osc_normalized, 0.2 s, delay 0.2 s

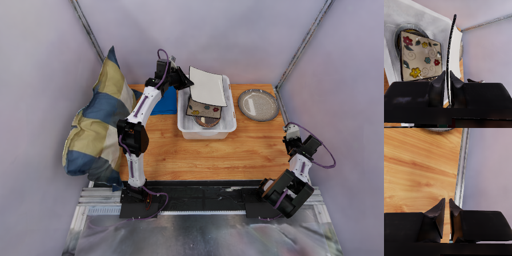R 247 -479 96, 79 -15 -60, 13 -91 40, 11. L 510 53 285, 63 -64 -44, -10 -63 77, 7. Camera -168 54 963, 51 -1 -86, 0 -100 1

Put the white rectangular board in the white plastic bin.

[0.057, 0.027, -0.013, -0.073, -0.015, 0.063, 0.72, 0.013, 0.012, -0.002, 0.015, -0.022, 0.017, 1.00]
